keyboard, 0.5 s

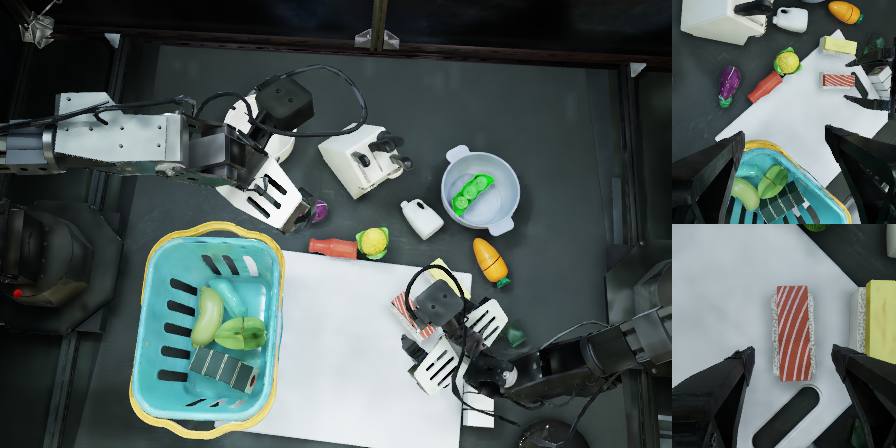R 130 936 127, -40 81 44, 76 2 65, 59. L -57 728 248, 45 89 8, 68 -28 -67, 64. Camera 980, 0 96 29, 100 0 0

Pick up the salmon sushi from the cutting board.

R> a1 f15 x1 L> d12 f7 s3 k8 q17 j4
